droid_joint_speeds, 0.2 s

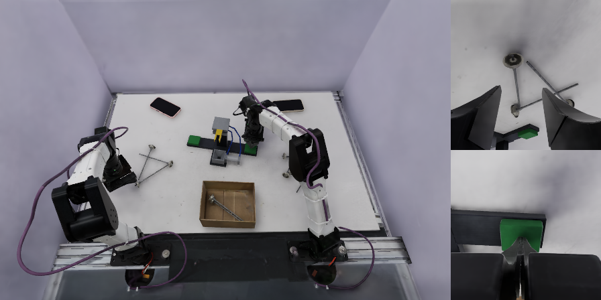R joints 26 131 111 -58 8 35, 425 -105 42, 26 -3 -97, -17 -99 -2, 0. L joints 16 87 62 -64 -6 -112, 264 372 85, -2 12 -99, 78 62 6, 53. Camera -158 15 926, 53 -1 -85, -2 -100 0

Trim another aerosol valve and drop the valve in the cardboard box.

[0.00, 0.00, 0.00, 0.00, 0.00, 0.00, 1.00, -0.01, 0.00, 0.01, -0.01, -0.01, -0.02, 0.43]
